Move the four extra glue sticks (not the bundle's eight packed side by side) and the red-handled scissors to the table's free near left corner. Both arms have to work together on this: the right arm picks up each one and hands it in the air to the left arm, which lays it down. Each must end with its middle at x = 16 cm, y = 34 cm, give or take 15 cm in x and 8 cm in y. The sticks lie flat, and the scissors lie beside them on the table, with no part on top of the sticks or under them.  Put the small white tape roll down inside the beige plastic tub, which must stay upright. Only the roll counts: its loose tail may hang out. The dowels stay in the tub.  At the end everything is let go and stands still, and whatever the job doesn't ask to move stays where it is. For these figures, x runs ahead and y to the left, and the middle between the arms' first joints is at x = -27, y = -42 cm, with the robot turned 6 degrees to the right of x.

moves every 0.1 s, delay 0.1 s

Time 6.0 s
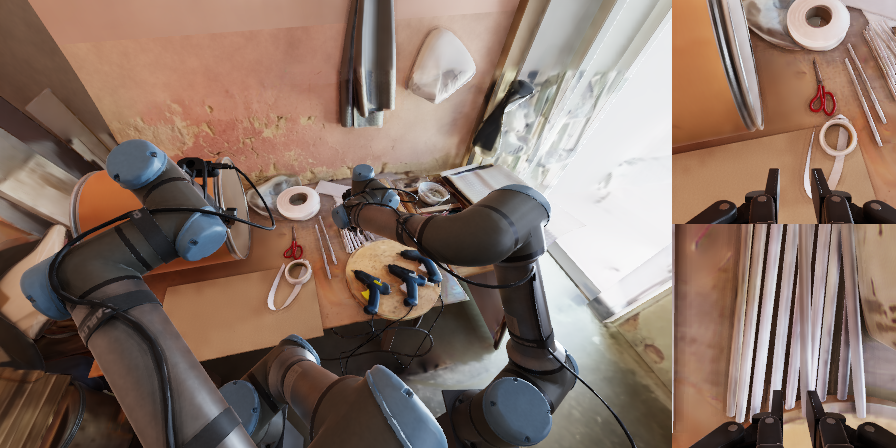C546 R522716438500600502593500536021 L427627368500588547600500501027

R503504502499499499500
R503504502
R503503502
R503503501
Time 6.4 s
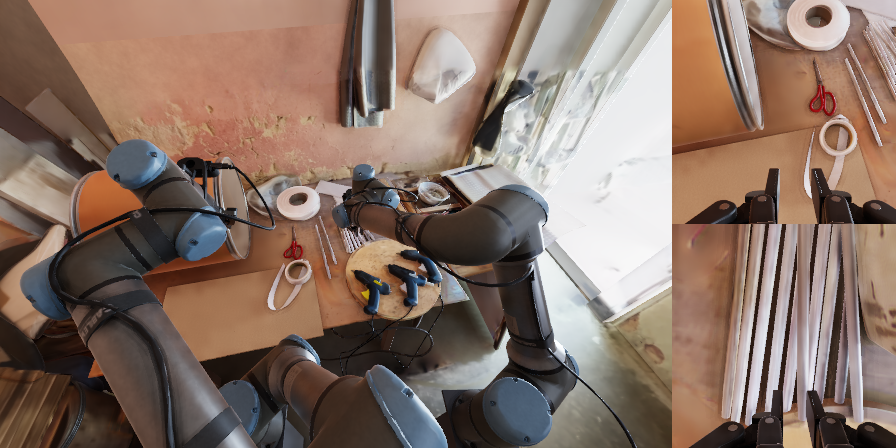C546 R523717438500600501593500537021 L427627368500588547600500501027

R502503502500499500500
R502503502
R503504502
R502503501499499500500
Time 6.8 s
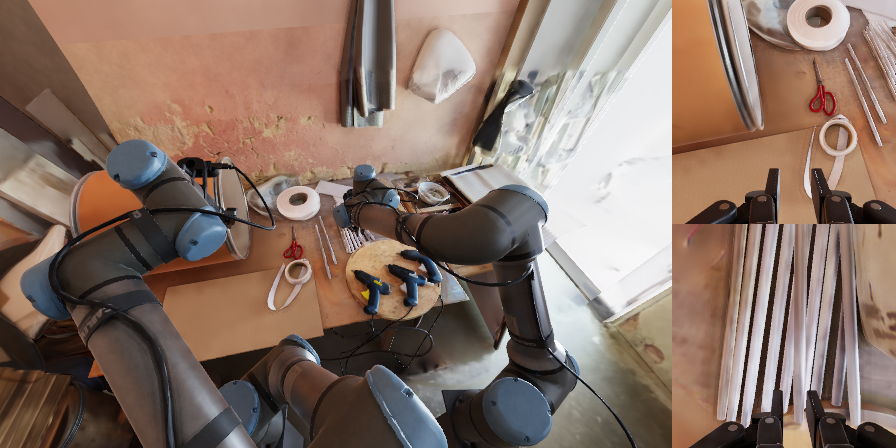C546 R523717439500600501592500538021 L427627368500588547600500501027

R502504501
R502503501
R502503502
R502503502
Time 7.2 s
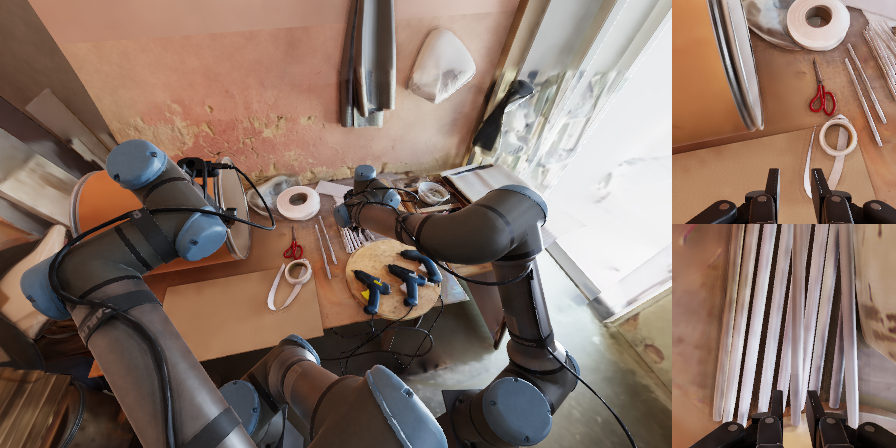C546 R524718439500600500592500539021 L427627368500588547600500501027

R502503502500499500500
R502502501
R501502500
R501502500
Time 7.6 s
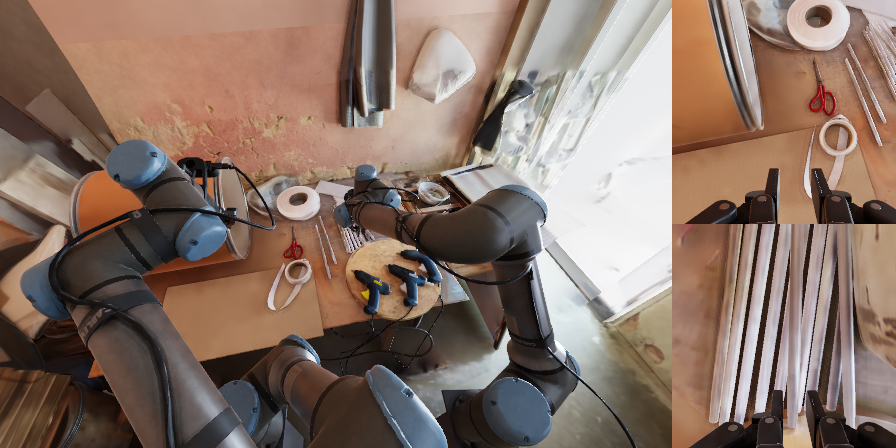C546 R524718440500600500592500540021 L427627368500588547600500501027

R501502500
hold
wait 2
R499506502
R498510504
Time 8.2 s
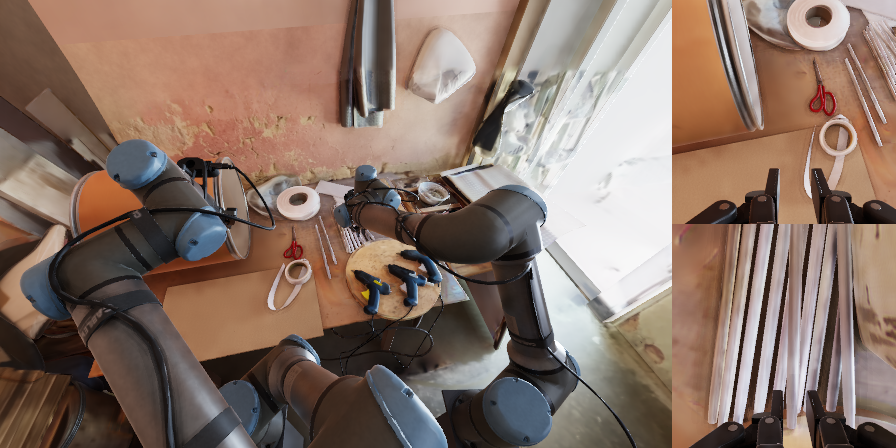C546 R525719440500600500592500540021 L427627368500588547600500501027

R499513503
R499511502
R500510500
R500508500
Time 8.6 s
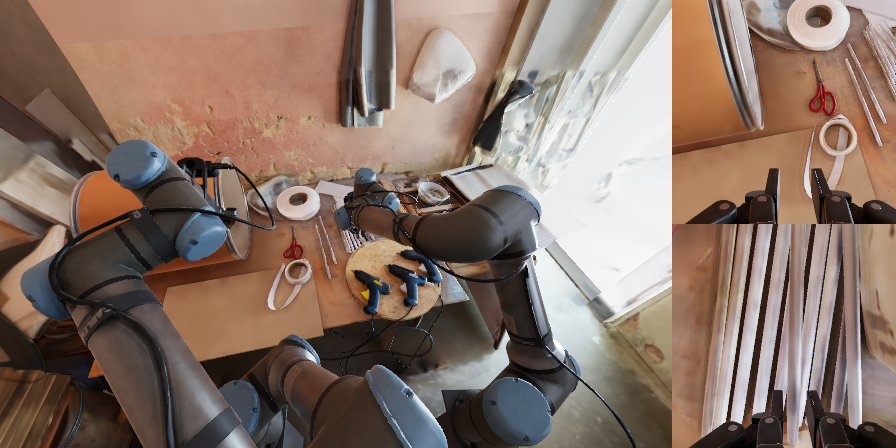C546 R524723441500600500592500540021 L427627368500588547600500501027

R500507500
R500507500
R500505500
hold
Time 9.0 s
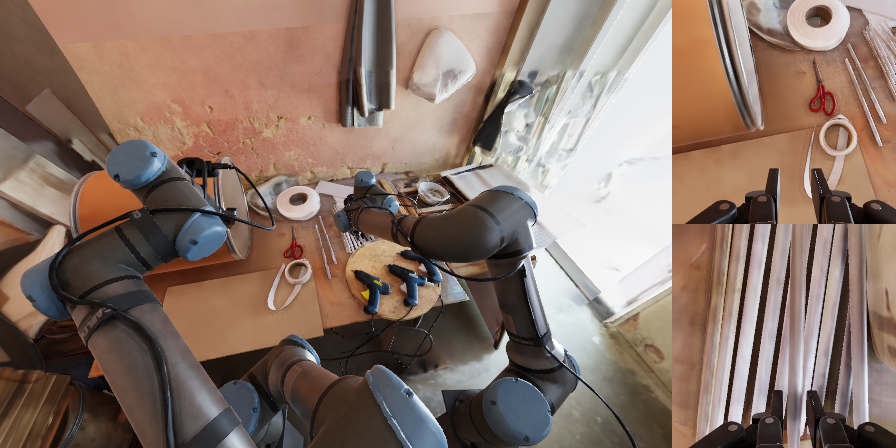C546 R524726441500600500592500540021 L427627368500588547600500501027

R500500501500500500480
R499500501500500500480
R499499501500500500480
R499499501500500500490
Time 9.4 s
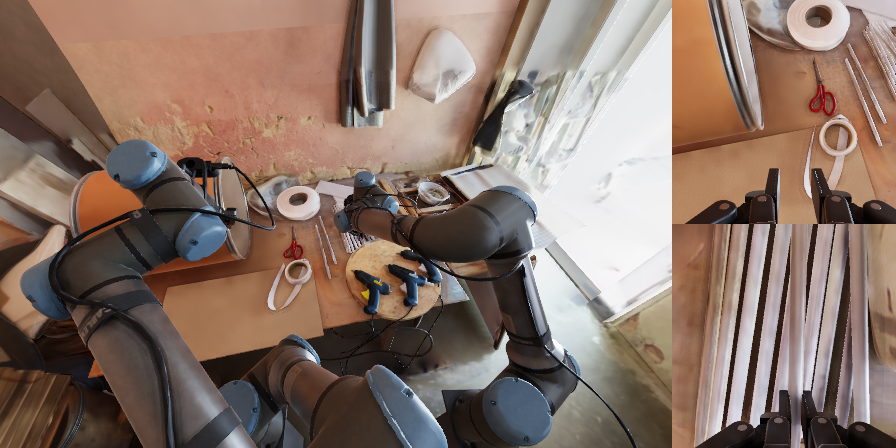C546 R524726441500600500592500540011 L427627368500588547600500501027

R500499501500500500490
R500499501500500500490
R500494500
R500488500
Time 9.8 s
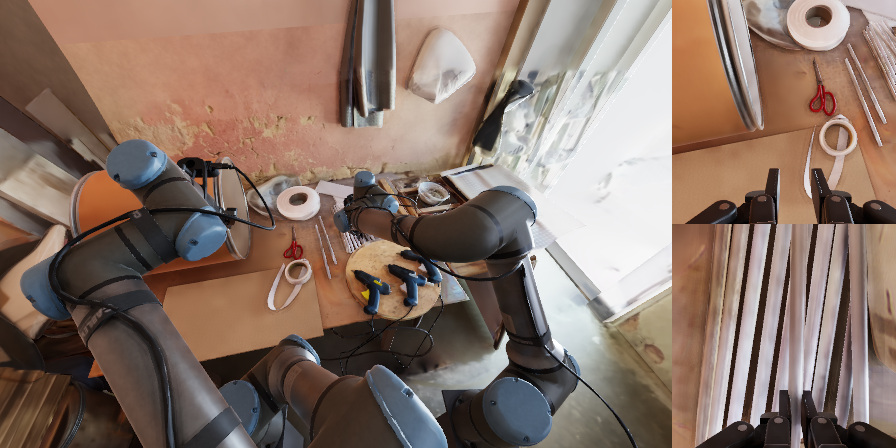C546 R524726441500600500592500540011 L427627368500588547600500501027

R500483500
R499481501
R499481501
R499481501
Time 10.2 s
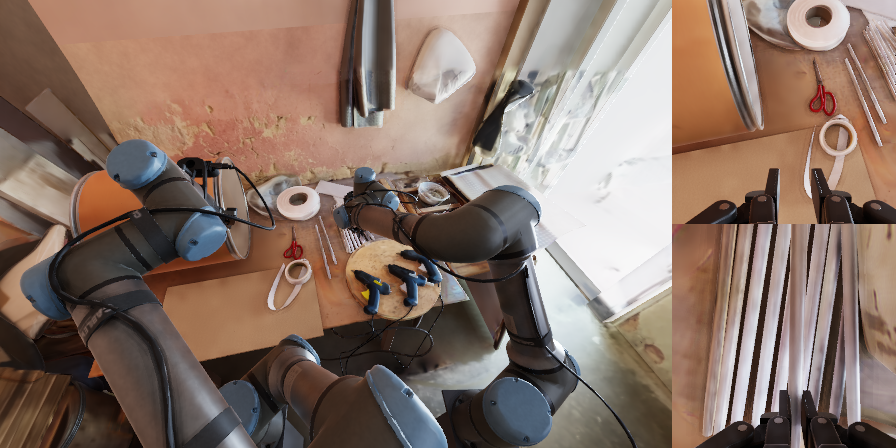C546 R524721441500600499592500540011 L427627368500588547600500501027

R500481500
R500481500
R500481500
R499481501
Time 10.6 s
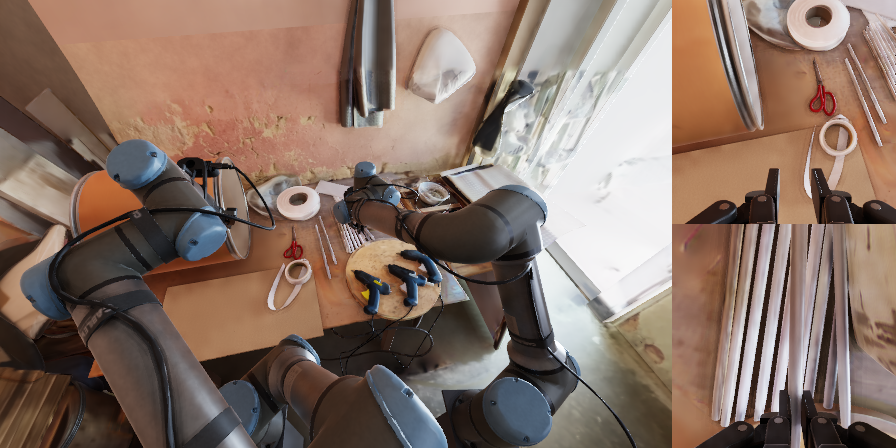C546 R524715441500600499592500540011 L427627368500588547600500501027

R499487501
R499492501
R500497500
R500497500
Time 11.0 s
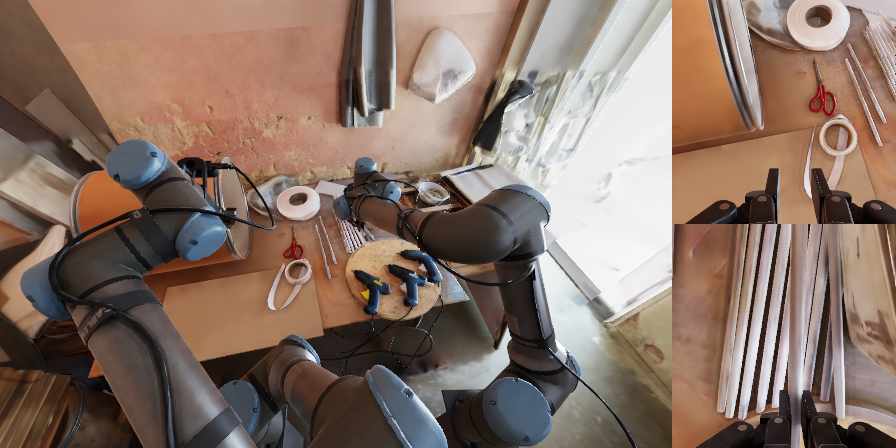C546 R524712441500600500592500540011 L427627368500588547600500501027

R500497500
R500498500
hold
hold
hold
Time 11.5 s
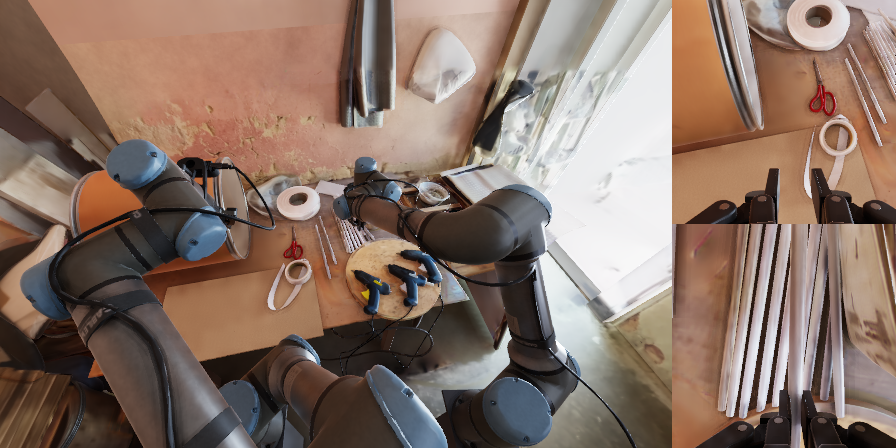C546 R524711441500600500592500540011 L427627368500588547600500501027

R485500490499500502490
R446499462498499507490
R396497418494498514490
R417497432495498512490
R406494405492497514490
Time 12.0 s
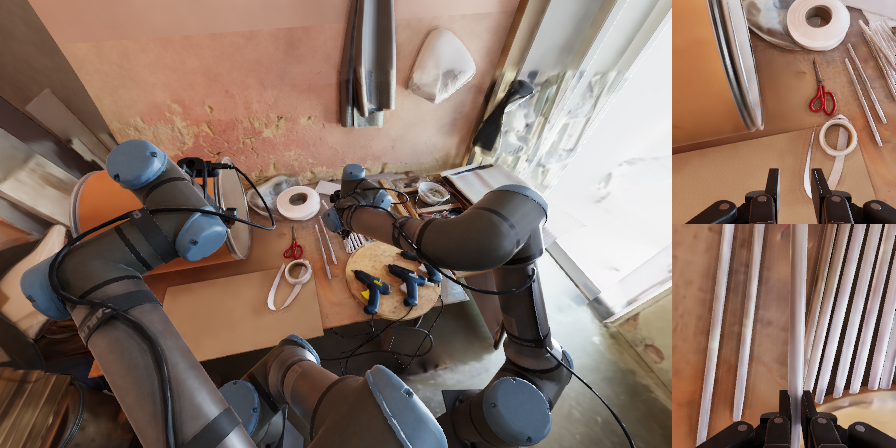C546 R498711419488599494590514541011 L427627368500588547600500501027

R398490371488495517490
R411491383489495514490
R430487378486495512490
R443485371485494511490
